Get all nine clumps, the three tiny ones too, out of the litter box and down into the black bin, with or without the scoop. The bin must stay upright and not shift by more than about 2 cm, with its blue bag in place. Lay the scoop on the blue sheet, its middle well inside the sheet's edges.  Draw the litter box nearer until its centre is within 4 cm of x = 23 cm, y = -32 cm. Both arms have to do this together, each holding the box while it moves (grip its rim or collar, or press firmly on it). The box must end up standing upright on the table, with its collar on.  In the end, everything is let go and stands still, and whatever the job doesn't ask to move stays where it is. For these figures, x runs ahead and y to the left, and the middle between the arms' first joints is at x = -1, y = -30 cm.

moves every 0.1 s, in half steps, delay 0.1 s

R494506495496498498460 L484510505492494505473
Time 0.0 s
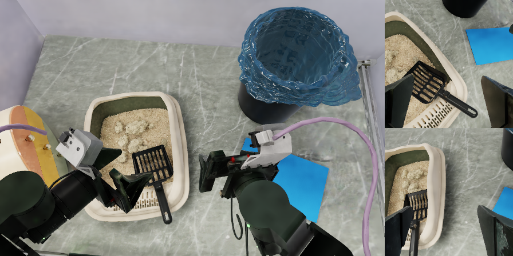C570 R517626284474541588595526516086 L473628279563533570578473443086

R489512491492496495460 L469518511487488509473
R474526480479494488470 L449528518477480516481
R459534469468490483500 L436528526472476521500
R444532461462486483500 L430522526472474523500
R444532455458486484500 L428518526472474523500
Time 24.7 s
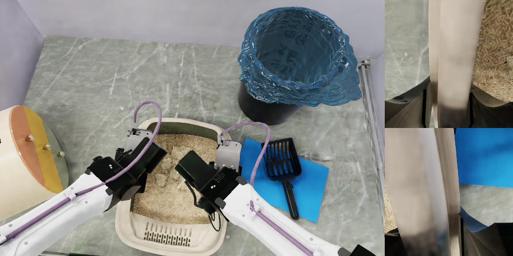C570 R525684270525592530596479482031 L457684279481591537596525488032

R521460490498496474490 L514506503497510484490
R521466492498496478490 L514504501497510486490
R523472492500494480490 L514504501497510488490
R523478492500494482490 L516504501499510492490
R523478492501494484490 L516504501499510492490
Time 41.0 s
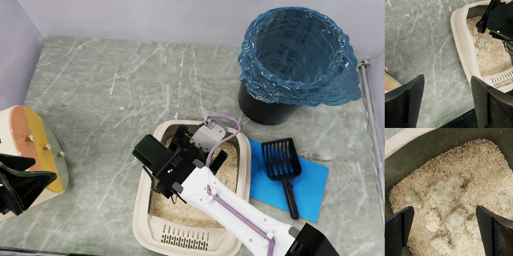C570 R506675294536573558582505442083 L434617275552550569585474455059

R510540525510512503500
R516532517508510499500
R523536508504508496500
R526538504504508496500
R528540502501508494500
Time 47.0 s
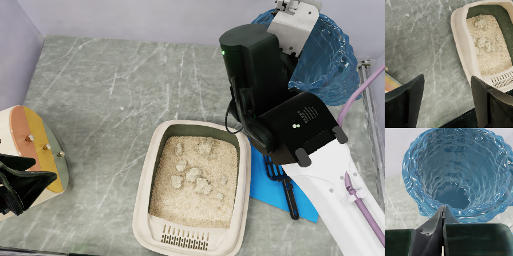C570 R544608326542537583590493457000 L434618275552550569585474455059

R538466545501472514500
R532480547497472512500
R524502550493474511500
R517518555491474509500
R510540551487474509500
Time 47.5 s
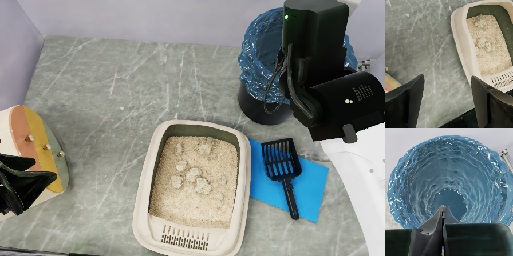C570 R556607334535542584593498463000 L434618275552550569585474455059

R510550545485474507500
R506544542487476507500
R501532536491478509500
R497518532495480508500
R492502523499482506500
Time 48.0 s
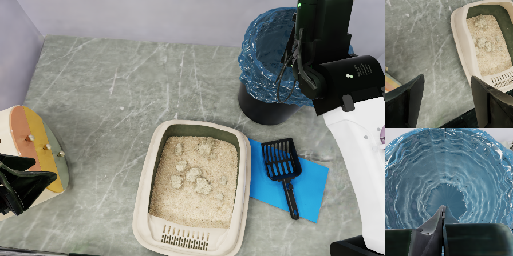C570 R561620341528553580595496469000 L434618275552550569585474455059

R492494521501484506500
R494492519502484504500
R496492518502486504500
R498496518502486504500
R498498520502486504500
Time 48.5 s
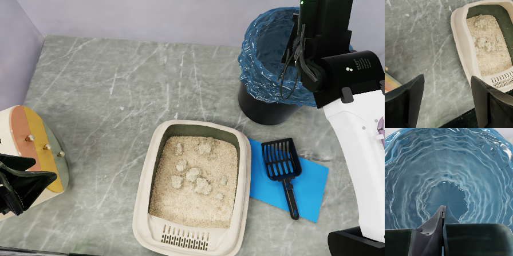C570 R562624343525557578596497471000 L434618275552550569585474455059

R496496520502486504500
R496494520502488504500
R494490519504488504500
R493484515504488504500
R493480511506488503500
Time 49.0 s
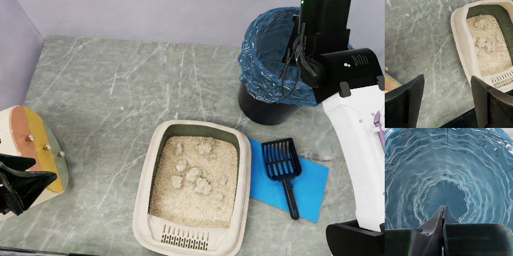C570 R563627345524559577596497472000 L434618275552550569585474455059

R493478511506488503500
R493478511506490503500
R491478511506490503500
R493478509506492503500
R495484506506494501500
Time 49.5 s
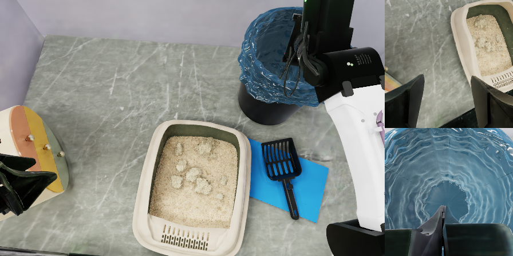C570 R563626346521559578597498475000 L434618275552550569585474455059

R496492504
R498494504
R498494504
R500496502
hold
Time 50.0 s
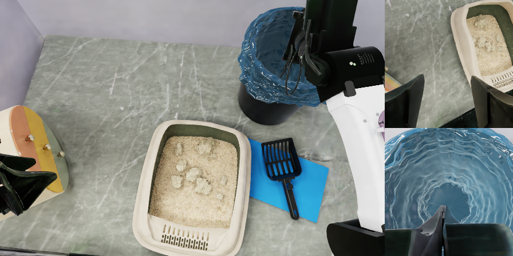C570 R562625347519558579597499477000 L434618275552550569585474455059

hold
hold
R502502496
R502500496
R502496496
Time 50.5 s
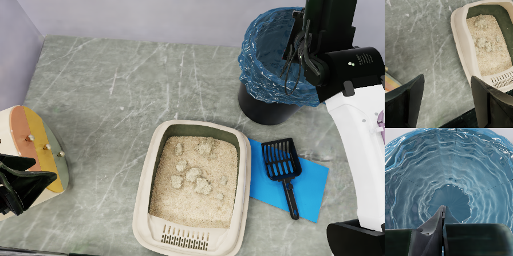C570 R562625347519557580597499477000 L434618275552550569585474455059

R502496496
R502496496
R502496496500500500536
R502496498500500500536
R502494498500500500530
R502494498
R502494498
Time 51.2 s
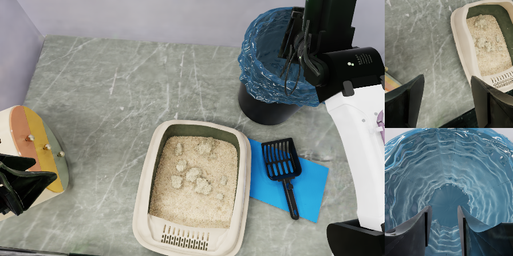C570 R562625347519557580597499477035 L434618275552550569585474455059

R502494498
R502494498
R493480485500496500500
R486466473502492500500
R467438445504484500500
R449410422506476499500
R441416417506474499500
R427436422504472500500
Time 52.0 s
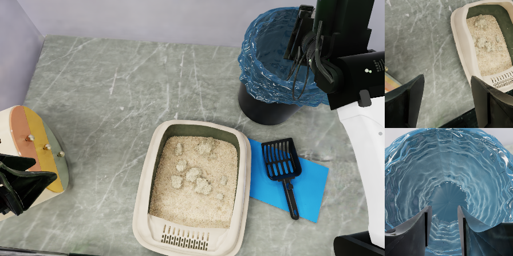C570 R561616340517555582598500480035 L434618275552550569585474455059

R422478435494468499500
R423510443482466498500
R421528447476464496500
R419530445476462496500
R415522443480462498500
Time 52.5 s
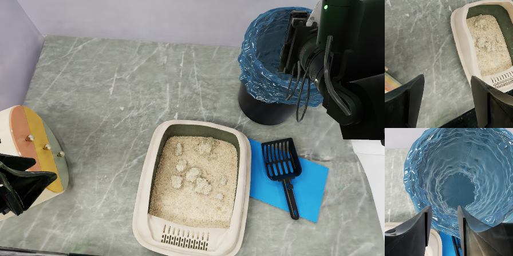C570 R551608329504556583600499496035 L434618275552550569585474455059

R415518443482462500500
R419522443484460499500
R423528441484460499500
R431544444484464495500
R435562447483468491500
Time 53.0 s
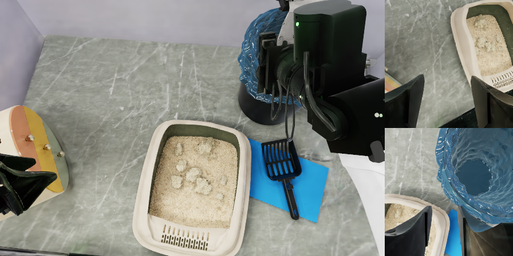C570 R538611320489563577599499515035 L434618275552550569585474455059

R442578457483470487500
R449584466485472487500
R454580478489474489500
R456574482493476491500
R456568484495476492500
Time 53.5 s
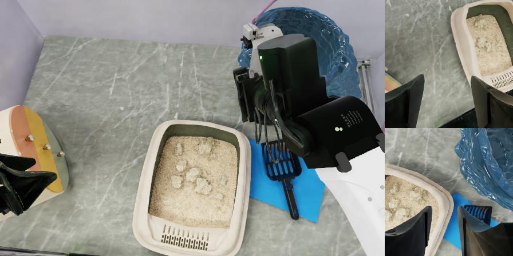C570 R532626311485574566596493529035 L434618275552550569585474455059

R454568484495476494500
R454566484495476494500
R454570484495476494500
R454572482495476492500
R456572482495476492500
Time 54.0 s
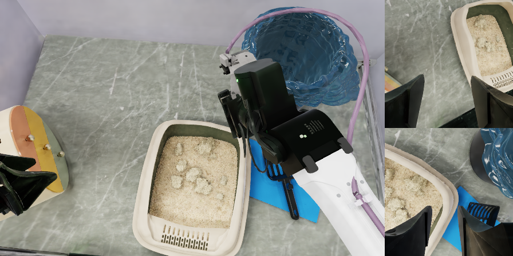C570 R529640308484579560592489539035 L434618275552550569585474455059

R456572482495476492500
R458574482493476493500
R458578482493476493500
R458584480491476493500
R458592480489476491500
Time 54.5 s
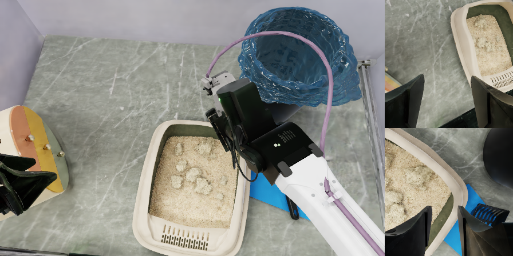C570 R525651304483582555586486548035 L434618275552550569585474455059

R456598478487476491500
R458606480487476489500
R460614477485476487500
R466618479485478489500
R468616481487482491500
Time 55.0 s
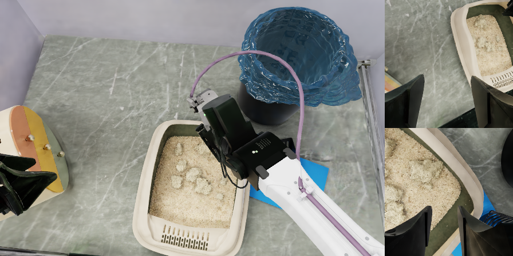C570 R521664300483585549580483558035 L434618275552550569585474455059

R475590486490486495500
R477584490494490497500
R477576492496490500500
R479580490496492500500
R481572488494492499500
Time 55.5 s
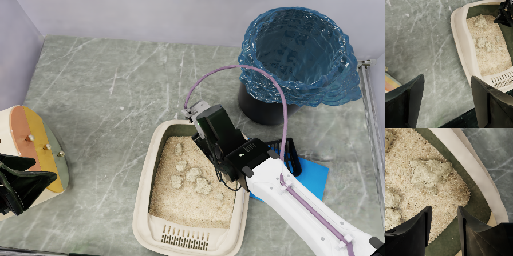C570 R520675299483587547577482561035 L434618275552550569585473455059

R481568490492492499500
R481562490494492499500
R483562487494492499500
R486564483492492499500
R486564483492492497500
